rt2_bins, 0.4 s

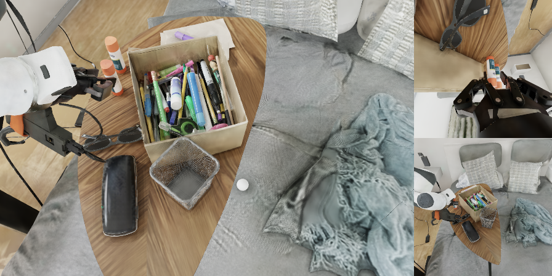R 534 240 74, 22 67 -71, -95 30 -1, 43. Camera 846 -137 648, -10 44 -89, 98 21 0

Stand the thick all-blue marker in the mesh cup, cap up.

0 129 128 128 128 127 128 132
